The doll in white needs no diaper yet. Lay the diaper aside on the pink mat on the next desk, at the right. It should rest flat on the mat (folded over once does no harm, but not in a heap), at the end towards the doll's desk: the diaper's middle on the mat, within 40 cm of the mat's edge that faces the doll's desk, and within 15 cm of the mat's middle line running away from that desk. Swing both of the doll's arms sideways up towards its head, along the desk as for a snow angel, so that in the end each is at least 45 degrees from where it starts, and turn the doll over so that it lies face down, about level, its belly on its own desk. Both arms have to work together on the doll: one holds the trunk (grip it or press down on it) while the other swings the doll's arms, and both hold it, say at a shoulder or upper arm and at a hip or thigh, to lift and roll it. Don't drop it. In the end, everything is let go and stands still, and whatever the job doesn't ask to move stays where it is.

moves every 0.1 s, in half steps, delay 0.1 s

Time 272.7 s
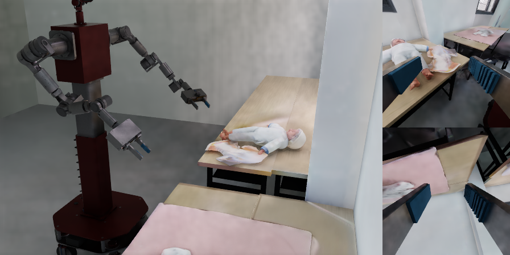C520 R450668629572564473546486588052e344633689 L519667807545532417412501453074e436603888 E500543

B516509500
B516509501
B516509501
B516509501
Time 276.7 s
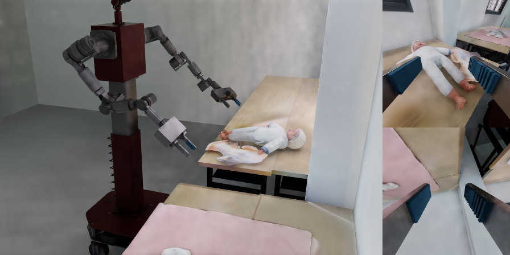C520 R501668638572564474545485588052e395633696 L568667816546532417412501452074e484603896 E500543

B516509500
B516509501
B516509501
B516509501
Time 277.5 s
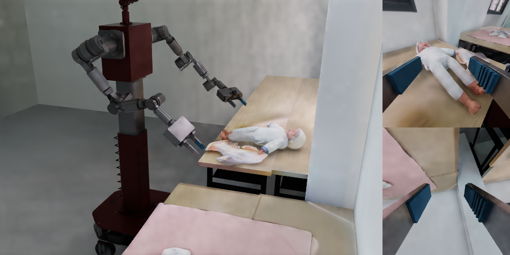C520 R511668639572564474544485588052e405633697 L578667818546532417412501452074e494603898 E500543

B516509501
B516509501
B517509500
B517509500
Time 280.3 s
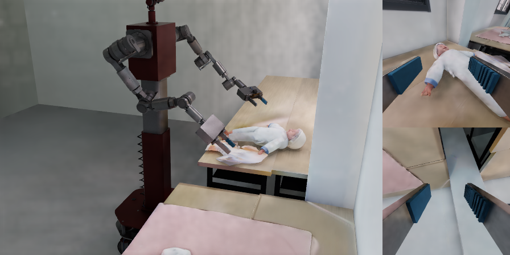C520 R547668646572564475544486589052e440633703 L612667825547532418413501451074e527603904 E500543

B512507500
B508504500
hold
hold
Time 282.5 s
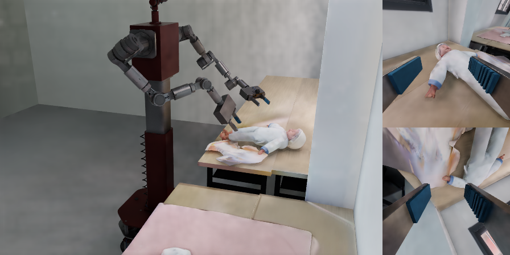C520 R562672732555581519539456581052e458624704 L615667826547532418413501451074e530603904 E500543

R442548569493508528500e527478510
R440550546490514525500e525480510
R441548525486516522500e520482510
R443548505482518521500e520480510
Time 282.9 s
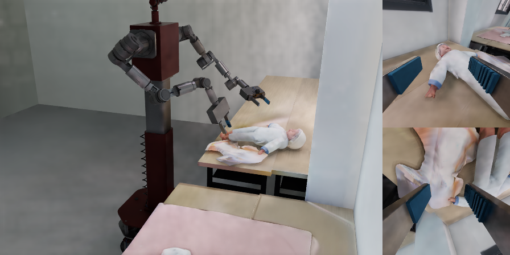C520 R547684746537593508556471578052e464619707 L615667826547532418413501451074e530603904 E500543

R450542490480520515500e520482510
R456536477479520512500e516484509
R461528467477522508500e514484510
R469522460478522504500e512486509
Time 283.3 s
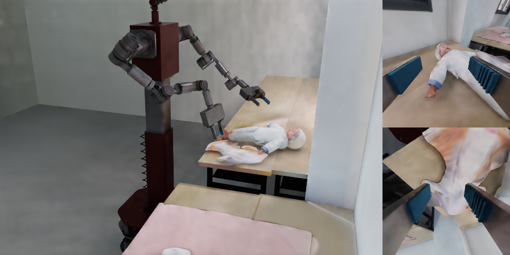C520 R536692741527596488570489570052e468616709 L615667826547532418413501451074e530603904 E500543

R477516457479520501500e511488507
R481512458481520500500e510488509
R487506464484516497500e507490508
R491502469487512498500e506492504
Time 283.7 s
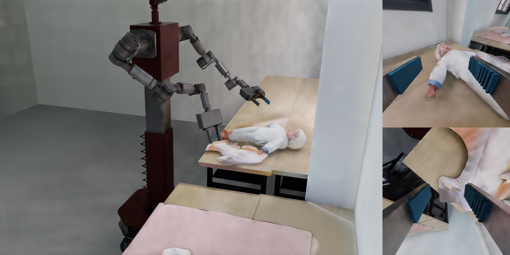C520 R532695733524592470580498560052e470613710 L615667826547532418413501451074e530603904 E500543

R494502477491510499500e504494505
R497500486495506498500e503498501
R499500496e500498500
hold
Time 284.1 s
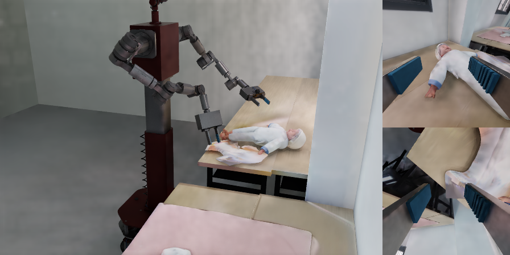C520 R531695730524591465583500556052e471613711 L615667826547532418413501451074e530603904 E500543

hold
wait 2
R504510494
R509520490
R511522490
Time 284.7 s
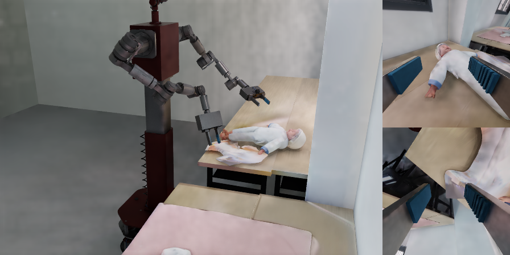C520 R532697728524591465583500556052e471613712 L615667826547532418413501451074e530603904 E500543

R510522492
R509522490
R510520492e515482505
R510518492
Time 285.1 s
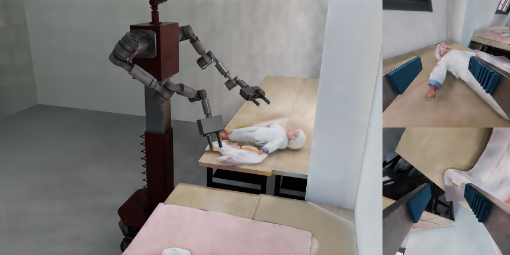C520 R534702726523591465583500556052e471612714 L615667826547532418413501451074e530603904 E500543

R506510494
R504510494
R506514494e518478504
R507514495e522490501
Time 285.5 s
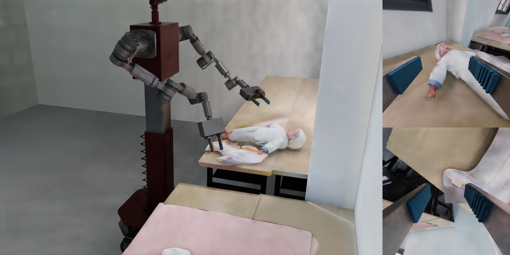C520 R535706725523591465583500556052e473609714 L615667826547532418413501451074e530603905 E500543

R508510493
R506512494
R505510496
R505510496
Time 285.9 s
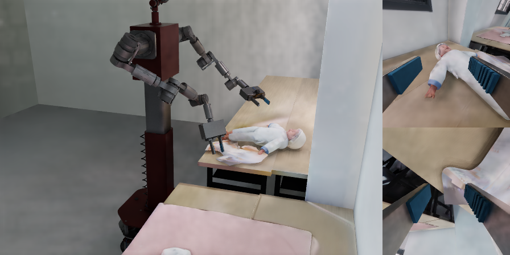C520 R536707724524591465583500556052e475608714 L615667826547532418413501451074e530604905 E500543

R505510496 Le500504511
R503510497
R503508497
R503508497 L499496498
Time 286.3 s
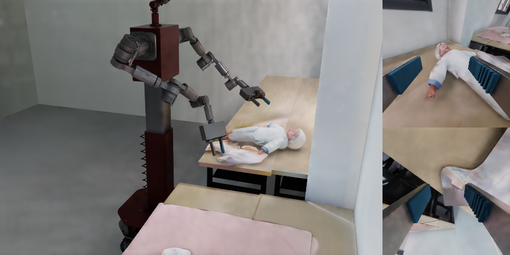C520 R537709723524591465583500556052e476609714 L615667826547532418413501451074e530605907 E500543

R503508497
R504508499
R505510496
R505508496
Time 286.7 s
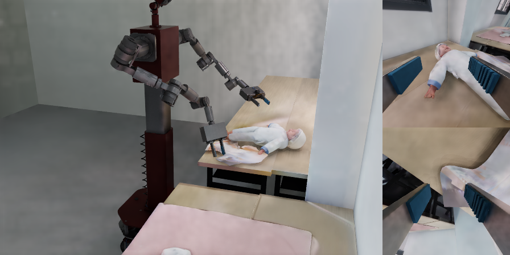C520 R538711722524591465583500556052e477610714 L615667825547532418413501451074e530606908 E500543

R503508497 L500496500
R503510497
R504508499 L500496500
R502504499 L500494500
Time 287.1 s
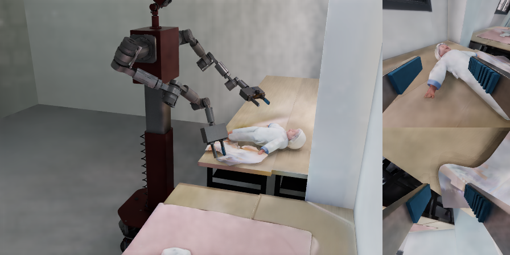C520 R539712722524591465583500556052e478611714 L615667825547532417413501451074e530606908 E500543

hold
hold
hold
hold
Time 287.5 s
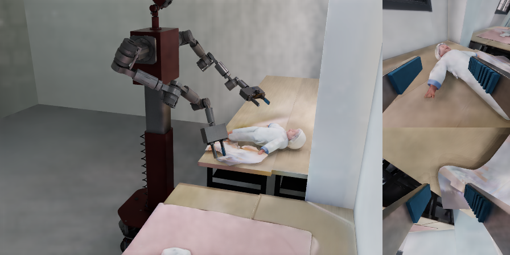C520 R539712722523591465583500556052e478612714 L615667825547532418413501451074e530606909 E500543

hold
hold
R500506500
R500508500
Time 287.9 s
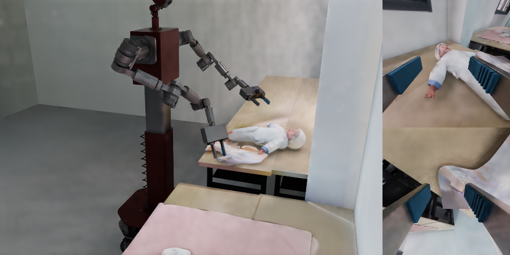C520 R539712722524591465583500556052e478612714 L615667825547532418413501451074e530606910 E500543

R500508500
R500510500
R500508500
R500508500 L500504500
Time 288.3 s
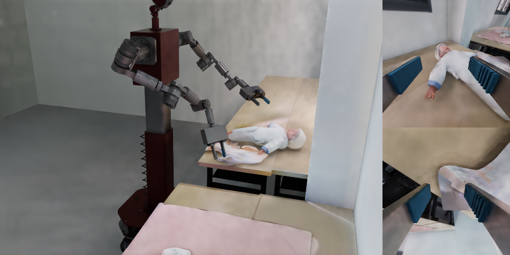C520 R539714721524591465583500556052e478613714 L615667825547532418413501451074e530606910 E500543

R500508500
R500510500
R500510500
R500506500
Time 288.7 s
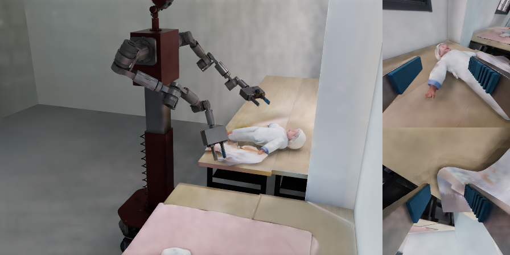C520 R539716721524591465583500556052e478614714 L615667825546532417413501451074e530607911 E500543

R500508500 L501504502
R500508500
R500510500
R500510500
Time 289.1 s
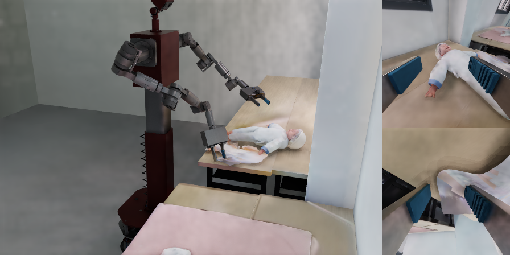C520 R539717721524591465583500556052e478615714 L615667826547532418413502451074e530608911 E500543

R501506502
R500500500
R500500500
L500496500
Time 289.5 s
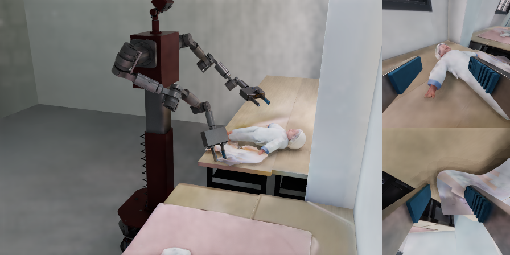C520 R539717721524591465583500556052e479616714 L615667825547532418413501451074e530608912 E500543

hold
hold
hold
hold
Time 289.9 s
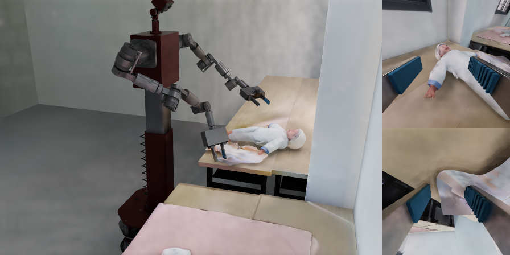C520 R539717721524591465583500556052e478616714 L615667825547532418413501451074e530608912 E500543

hold
R500502500500500500460
R500502500500500500460
R500502500500500500470
R498502501500500500483
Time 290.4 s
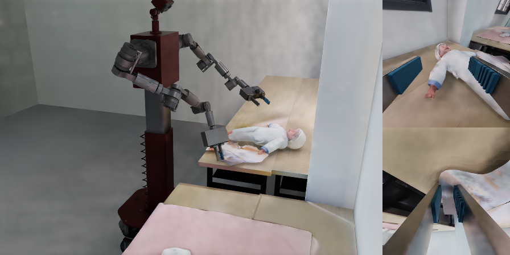C520 R540717721524590465583500556009e478616714 L615667825547532418413501451074e530608912 E500543

R499502503500500500493
R500500500500500500493
R500502500500500500493
hold
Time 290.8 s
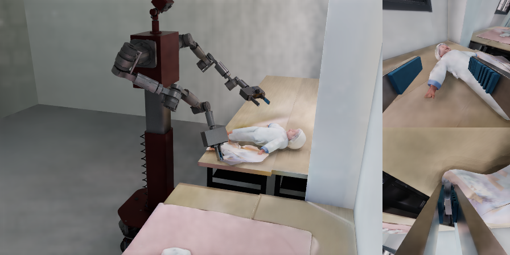C520 R540717721524590465583500556009e478616714 L615667825547532418413501451074e530608912 E500543

hold
hold
R500500500
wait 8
R503454501
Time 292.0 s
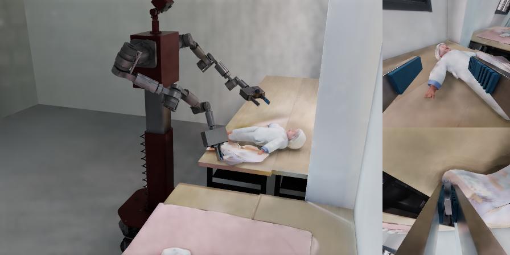C520 R540717721524590465583500556009e480614712 L615667825547532418413501451074e530608912 E500543

R505408502
R509392501
R511390496e521470452
R507392491e509484454
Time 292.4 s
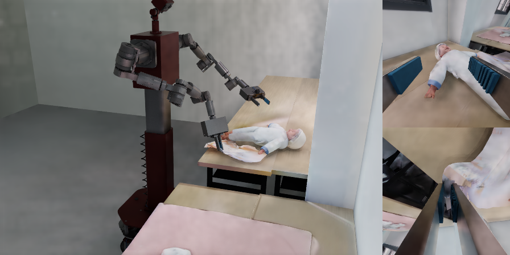C520 R540699722523591465583500556009e486606702 L615667825547532418413501451074e530608912 E500543

R502394482
R497404461497496503493
R492410441494492506493
R487422428494490506493e489506434
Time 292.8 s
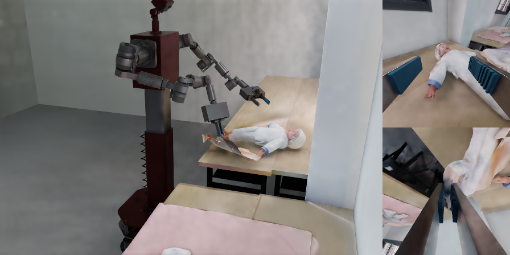C520 R539675715522591464581504559009e488601689 L615667825547532418413501451074e530608912 E500543

R485434416494490506493
R483438410494492506493
R484438412493492505493
R485438414493490505493
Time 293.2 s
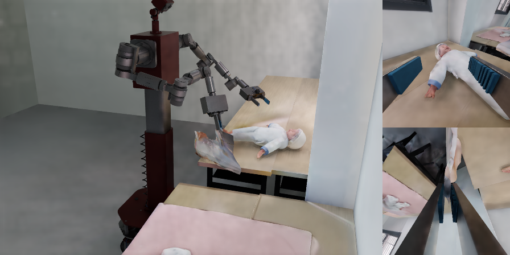C520 R536663700521590462576510565009e486601677 L615667826547532418413501451074e530608912 E500543

R484436412494490506493
R484436412496492506493
R484438412496492506493
R483436415494490506493
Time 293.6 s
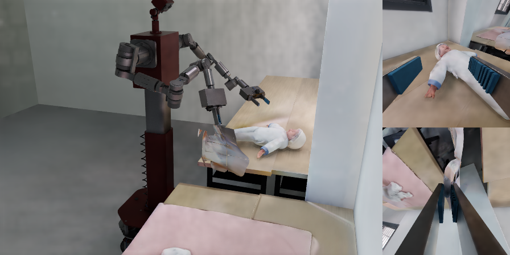C520 R532647679519589460568518571009e480601664 L615667826547532418413501451074e530608912 E500543

R482436413493490505493
R482436413493492505493
R482436411494492506493e485508482
R491464450
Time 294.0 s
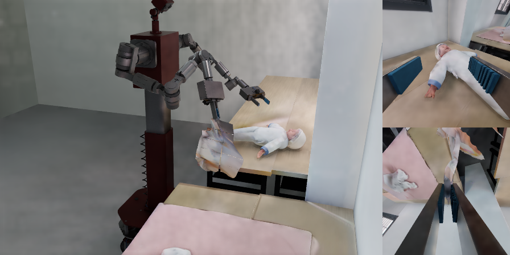C520 R528633660519588457561525576009e477601658 L615667826547532418413501451074e530608912 E500543

R498492488
hold
hold
hold
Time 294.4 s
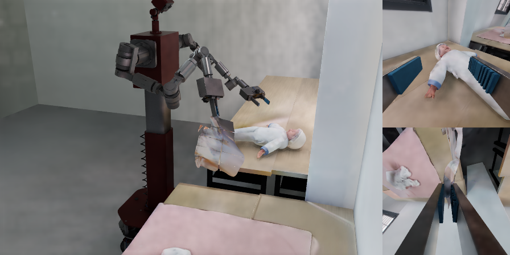C520 R528632658518588456561525575009e476602657 L615667825547532418413501451074e530608912 E500543

hold
hold
hold
hold
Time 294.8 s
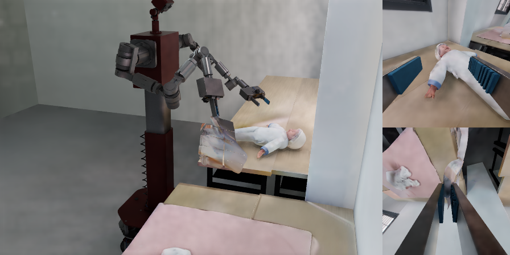C520 R528632658518588456561525575009e476602657 L615667825547532418413501451074e530608912 E500543

hold
hold
hold
hold
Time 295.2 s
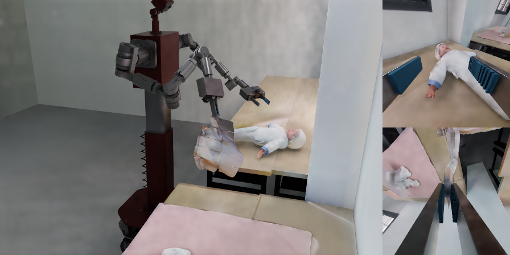C520 R528632658518588456561525575009e476602657 L615667825547532418413501451074e530608912 E500543

hold
hold
hold
hold
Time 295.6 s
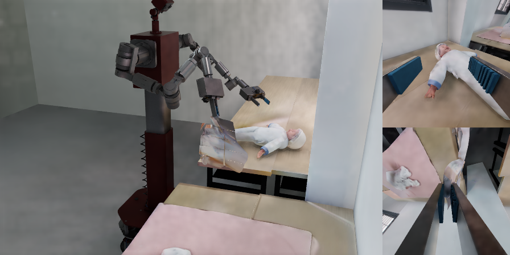C520 R528632658518588456561525575009e476602657 L615667825547532418413501451074e530608912 E500543

hold
hold
hold
hold
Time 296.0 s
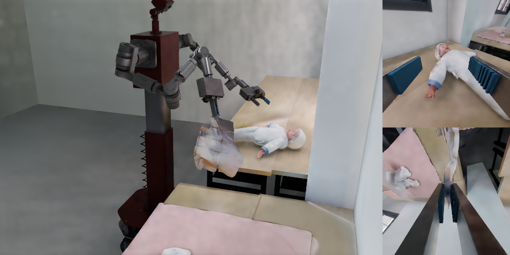C520 R528632658518588456561525575009e476602657 L615667825547532418413501451074e530608912 E500543

hold
hold
hold
hold
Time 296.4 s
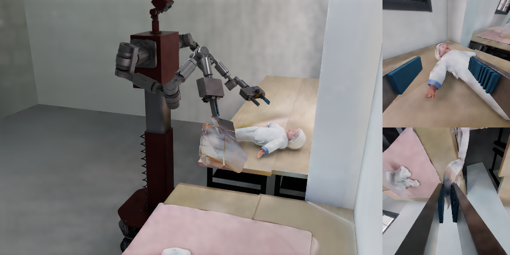C520 R528632658518588456561525575009e476602657 L615667825547532418413501451074e530608912 E500543

hold
hold
hold
hold
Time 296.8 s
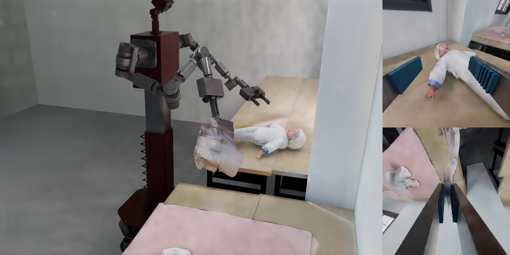C520 R528632658518588456561525575009e476602657 L615667825547532418413501451074e530608912 E500543

hold
hold
hold
hold
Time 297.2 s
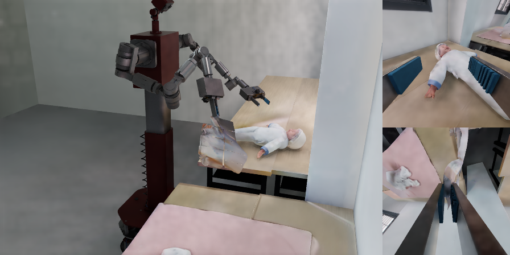C520 R528632658518588456561525575009e476602657 L615667825547532418413501451074e530608912 E500543

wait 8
R504508494e495506498
R519524476504502499493e488516496
R535544448503504497493e481530494
R540562414e470540492
R533578378494504500493e463546490
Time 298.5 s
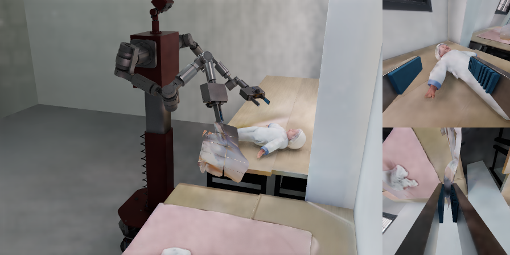C520 R533639650519588457562523575009e473606657 L615667825547532418413501451074e530608912 E500543

R517586348484502503493e457550492
R487592324476498510493e452550491
R461590321471496519493e452544491
R444580333469492526493e456538494
